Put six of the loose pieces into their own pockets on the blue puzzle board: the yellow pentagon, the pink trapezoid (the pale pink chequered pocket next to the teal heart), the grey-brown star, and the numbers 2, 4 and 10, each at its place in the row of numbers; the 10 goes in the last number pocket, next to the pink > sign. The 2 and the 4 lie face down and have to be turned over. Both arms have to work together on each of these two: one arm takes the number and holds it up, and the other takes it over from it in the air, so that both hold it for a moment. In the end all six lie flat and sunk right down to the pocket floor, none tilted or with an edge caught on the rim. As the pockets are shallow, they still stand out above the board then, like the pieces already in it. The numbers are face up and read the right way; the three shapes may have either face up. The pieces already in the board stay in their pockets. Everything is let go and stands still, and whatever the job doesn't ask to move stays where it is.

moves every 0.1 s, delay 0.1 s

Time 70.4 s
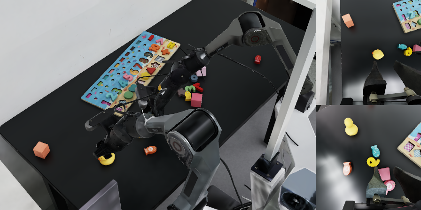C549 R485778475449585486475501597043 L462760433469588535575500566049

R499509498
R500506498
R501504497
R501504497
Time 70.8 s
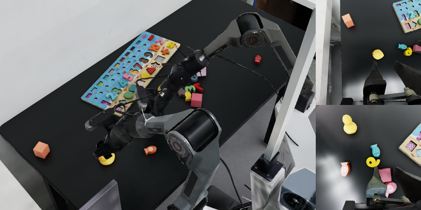C549 R484780475449585486474500597043 L462760433469588535575500566049

R501504497
R501504497
R501503498
hold
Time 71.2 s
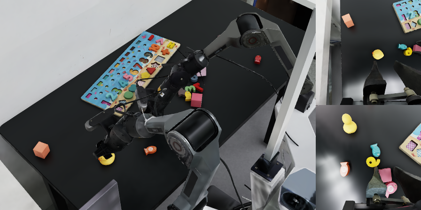C549 R485781475449585486474500597043 L462760433469588535575500566049

hold
hold
hold
R500500500500500500460 L504500503503494494500
R500500500500500500460 L509499506505488489500
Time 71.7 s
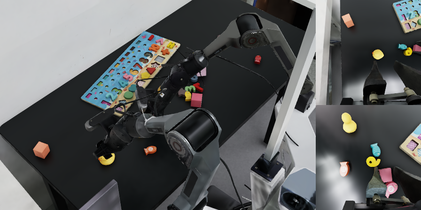C549 R485781475449585487474500597037 L462760434469588535575500566049

R500489500500500500470 L518498513510478479500
R500478499500500500470 L524496518513471472500
R500460499500500500470 L528496522514467467500
R499444499 L531497524513467464500
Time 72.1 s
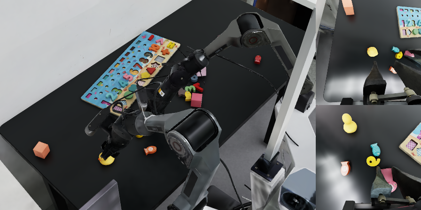C549 R485779475450585486475501597031 L467759437478590538554479581049

R502453502494505499490 L531497523511468462500
R507469505489510496490 L532496524510468461500
R514481508479518491490 L531496523508469460500
R519484510471524488490 L530495523507469460500
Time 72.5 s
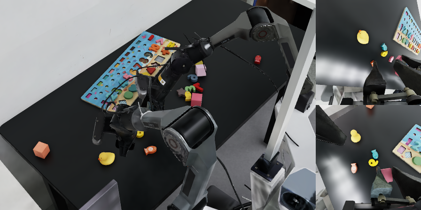C549 R486766475451586482482510598031 L478757445500589546502454589049

R522483511466527487490 L530495523506471459500
R523482510464528487490 L530494523505471458500
R523482508463527487490 L529493523503472457500
R522481507462527487490 L528492523501473456500
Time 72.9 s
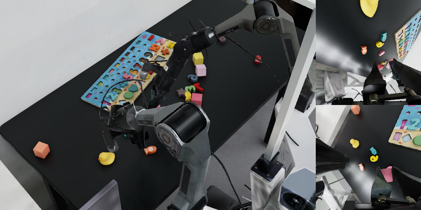C549 R492762478455583468512542590031 L486755452518583553460457581049

R521480506462526488490 L528492522500475455500
R521480505462525489490 L528492522499476455500
R520480505461525490490 L528491522498477454500
R520479505461525491490 L528490522497478453500
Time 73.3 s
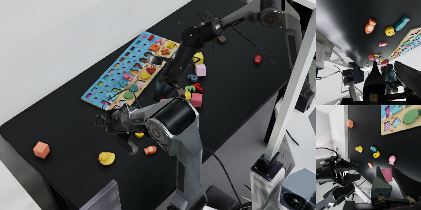C549 R498757481452573451544568558031 L493753458537570561424486563049

R519478505461525492490 L528490522496480452500
R518477506461525493490 L529491523494481452500
R514478506466521495490 L528490530495486459500
R511480506471518497490 L527490537496489467500
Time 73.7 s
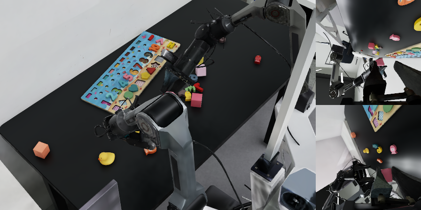C549 R504753484442556441563577511031 L500751466551552568414528543049

R506483503482511500490 L522490536498494480500
R503487500490505501490 L517490533500497489500
R501489498495501502490 L509492521501499494500
R501491498497499502490 L504497512500499496500
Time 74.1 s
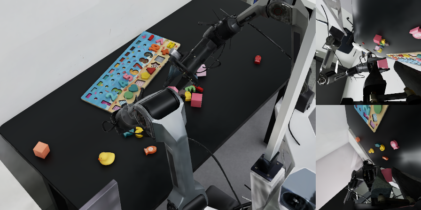C549 R506750485435548440565575489031 L506749476556543571419547536049

R502492498497499502490 L501499506
R502492498497499502490 L501499504
R501493498 L501499504
R501496498 L501499504
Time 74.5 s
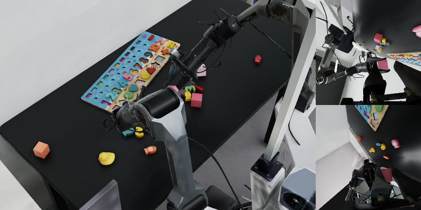C549 R506749485435546439564576488031 L507749477556543571419548535049

R500498499 L501499503
L501498502
L501498501
hold
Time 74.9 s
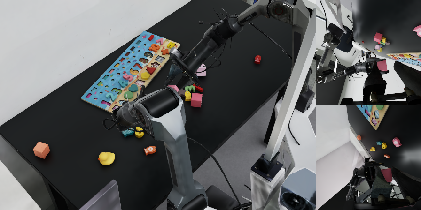C549 R506748485435545439564576487031 L506749478556543571420549534049

hold
hold
L504498504501501499500
L506497508501501497500
L506497510500500497500
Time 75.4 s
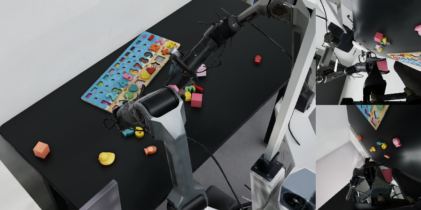C549 R506748485435545439564576487031 L507749479557542571420549535049

L504498507
L503498507
L502499507
L502499508
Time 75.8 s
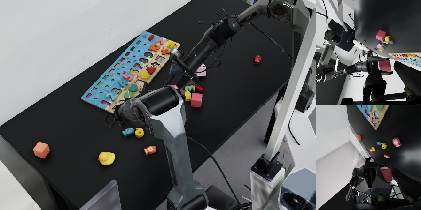C549 R506748485435545439564576487031 L509748481558540571422551535049

L501500509
L500501508499499500500
L498502505
L498503503
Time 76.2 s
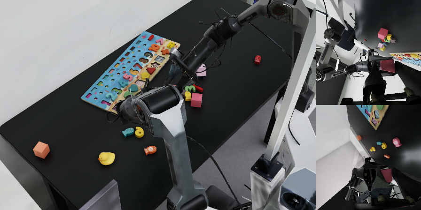C549 R506748485435545439564576487031 L510747484559539570423552536049

L498503501
L497502501
L497502501
L497503501
L497502501
L498501500
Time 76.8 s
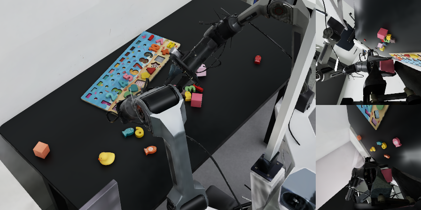C549 R506748485435545439564576487031 L510747484559540571422552535049

hold
hold
hold
L500500500500500500460
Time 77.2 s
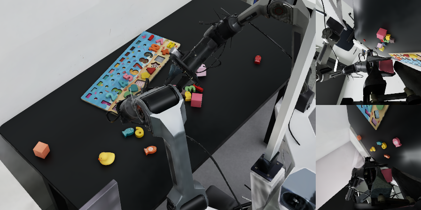C549 R506748485435545439564576487031 L510748484558540571422552535049

L500500500500500500460
L500500500500500500466
L500500500500500500469
L500500500500500500469
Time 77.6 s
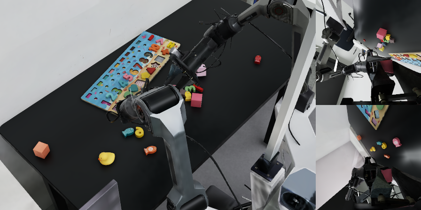C549 R506748485435545439564576487031 L510748484558540571422552535032

L500500500500500500470
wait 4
R500500500500500500514
R500500500501500500514
R500500500500500500512
hold
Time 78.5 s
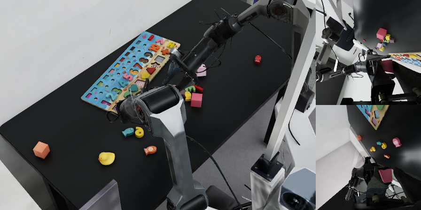C549 R506748485435545439564576487043 L510748484558540571422552535032

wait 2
R506498517 L498501493
R512496533 L495502487
R511496528 L491504489507508510490
R508498513 L489504493514515520490
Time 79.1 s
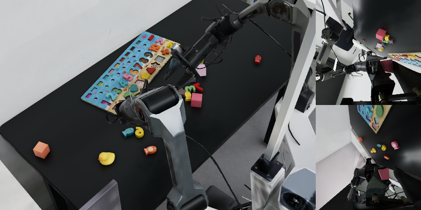C549 R508747491433544440563576486044 L508748483557541571421552534032

R504499501 L489504503521523529490
R502498498 L489505512523526533490
R502499497 L489506517524527534490
R502499497 L490506518524527534490
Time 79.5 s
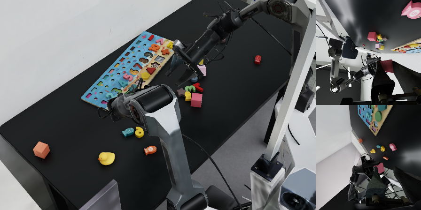C549 R509747493434544439563576486044 L504750485559545567421518558032

R501499498 L490506518524528533490
L491507518524529534490
L492507518524529534490
L492507518524530534490
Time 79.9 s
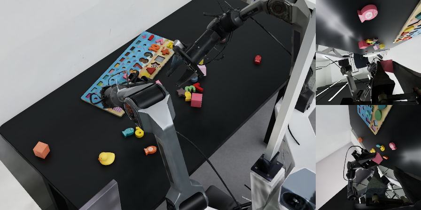C549 R509747493434544439564576487044 L499752492560550562442473577032

L492507518524530533490
L491507518524530533490
L491507518524531533490
L491507518523531534490
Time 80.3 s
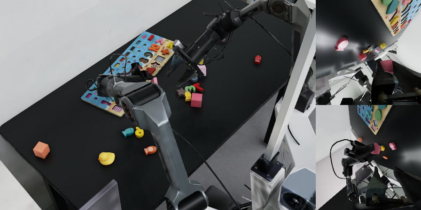C549 R509747493435544439564576487044 L495755499559557558483439577032

L491507518523531534490
L491507518522531534490
L490507519522531534490
L489507520522532534490
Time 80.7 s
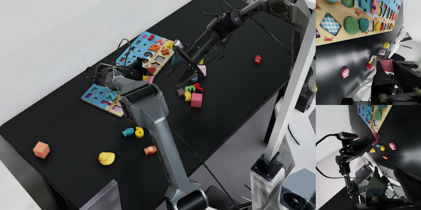C549 R509747493435544439564576487044 L491758505555564554532424557032

L489507520521532534490
L489507520520532534490
L489507519519532534490
L489507519519533535490
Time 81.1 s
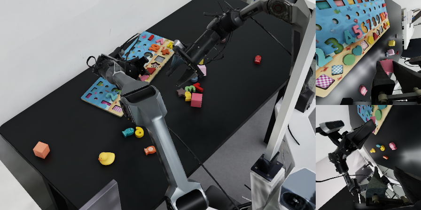C549 R509747493435544439564576487044 L486761512548570552572434522032

L488507520518533535490
L488506520518533535490
L488507520517532535490
L488508520516532536490
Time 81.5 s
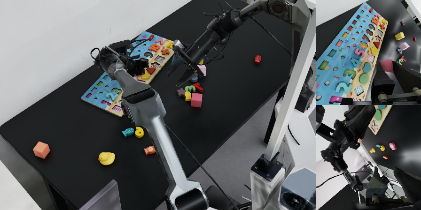C549 R509747493435544439564576487044 L481764519539576552592465482032

L491517517513526529490
L495526514510521523490
L499528508506512514490
L500525505504506508490
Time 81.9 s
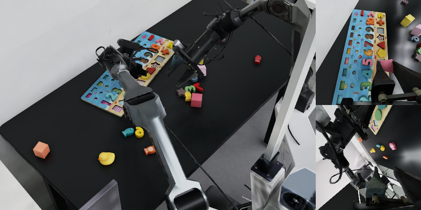C549 R509747493435544439564576487044 L478771523532579552588495453032

L501516503502502504490
L502510503
L504507503
L505506503
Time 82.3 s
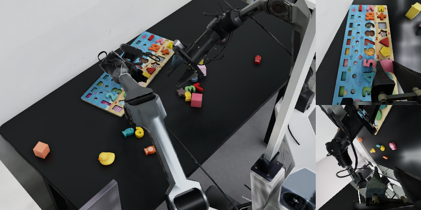C549 R509747493435544439564576487044 L478777524530580553587500451032

L504505502
L503503501
L502502501
L502501501
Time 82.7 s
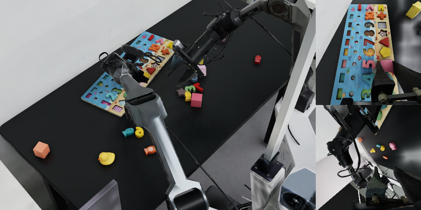C549 R509747493435544439564576487044 L479778524530580553587500451032

L502501501
L502501501
hold
hold
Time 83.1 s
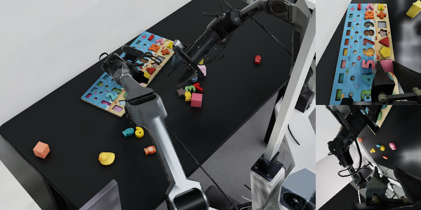C549 R509747493435544439564576487044 L479779524530580553587500451032

hold
hold
L499498500
L499498500
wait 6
L501501500
L503504499499500500490
L503504499
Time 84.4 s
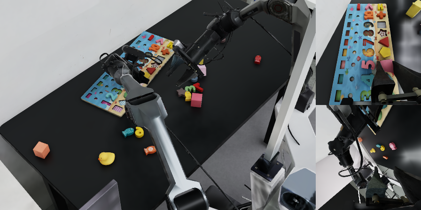C549 R509747493435544439564576487044 L479779524530579553587501450032

L503506500
L504507500
L504506500
L503505500
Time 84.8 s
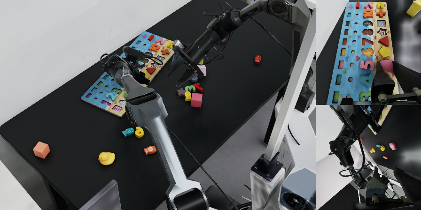C549 R509747493435544439564576487044 L480780524530580552587500450032

L502502500
hold
hold
L501503500499500499490
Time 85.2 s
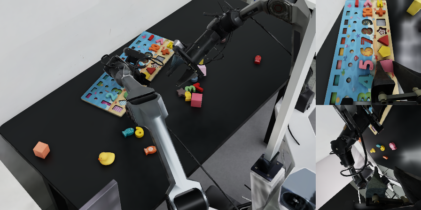C549 R509747493435544439564576487044 L480781524530580552587500450032

L502506499
L501506499
L501507499
L501507499
L501507499
L501507499
L501507499
L501507499
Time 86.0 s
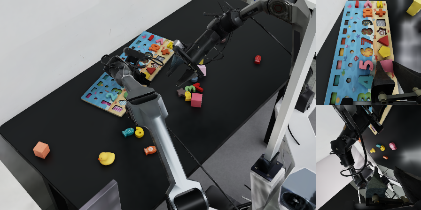C549 R509747493435544439564576487044 L480781524530580552587500450032

L501506499
L501503500
hold
hold
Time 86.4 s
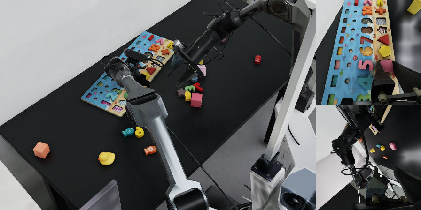C549 R509747493435544439564576487044 L481782524530580552587499450032

L500501500499500500514
L500501500499500500509
L500501499499500500507
L500501498
L500501498
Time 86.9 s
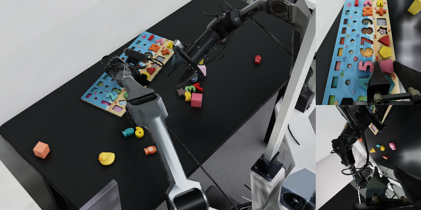C549 R509747493435544439564576487044 L481782524530580552587500450041

L500501498
L500490499
L500478499
L500459499
L500440501
L499447494499496500500
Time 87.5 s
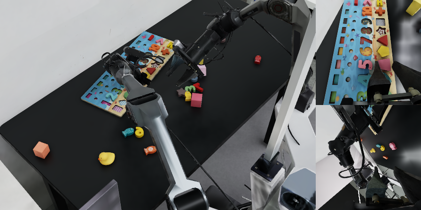C549 R509747493435544439564576487044 L481778523530581550587498450041

L500464485495491499500
R502504502508496499500 L502482467490483499500
R503508504515492498500 L505492453486476499500
R505515510527486497500 L505492441488472501500
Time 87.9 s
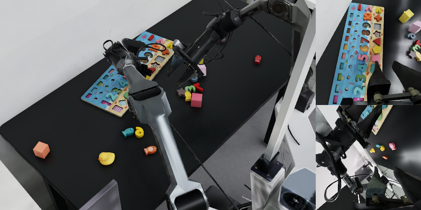C549 R509747493436546439564576491044 L482767516526586545592492461041

R507520516535483496500 L504488437491469503500
R508523520541481496500 L503486432496469506500
R508523522542480496500 L503486430499469507500
R507523524543479496500 L503487428504471507500
